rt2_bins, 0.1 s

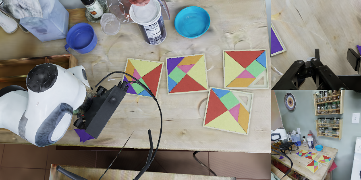R 313 112 38, -1 -1 -100, -87 50 0, 53. Camera 144 -205 856, 28 24 -93, 7 -97 -23

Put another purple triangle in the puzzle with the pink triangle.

0 121 135 127 128 128 142 100
